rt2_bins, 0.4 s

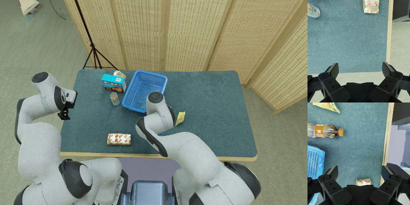R 294 -26 239, 1 1 -100, -100 -3 -1, 85. L 325 459 319, 0 0 -100, -100 1 0, 85. Camera -120 -33 1264, 48 2 -88, 4 -100 0

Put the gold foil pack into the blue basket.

0 114 209 97 128 127 130 0 128 144 128 128 128 128 0
